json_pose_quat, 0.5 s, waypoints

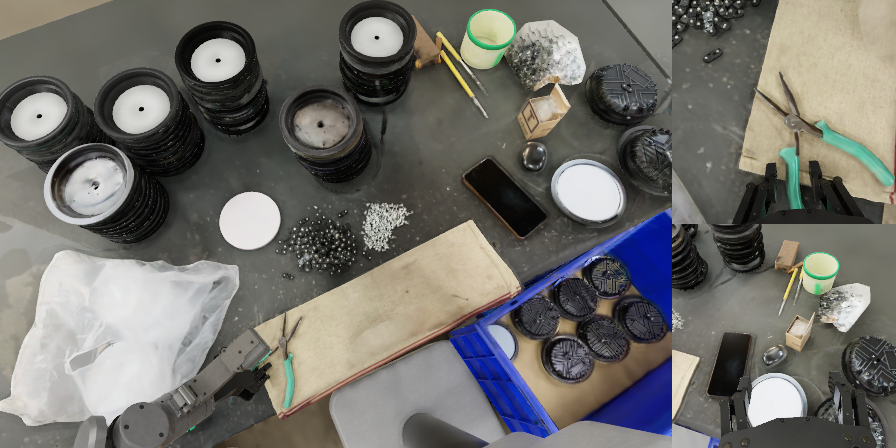R 361 -440 273, 76 31 -58, 38 -93 0, 72. L 340 279 21, 17 -54 -82, -95 -31 0, 31. Camera 267 159 790, 30 -12 -95, -41 -91 -1
{"right": {"position": [0.361, -0.440, 0.273], "rotation": [0.089, -0.872, -0.171, -0.451], "gripper": 0.072}, "left": {"position": [0.340, 0.279, 0.021], "rotation": [0.177, 0.772, -0.561, 0.242], "gripper": 0.031}}

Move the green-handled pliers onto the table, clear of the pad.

{"left": {"position": [0.341, 0.278, 0.019], "rotation": [0.178, 0.771, -0.561, 0.241]}}
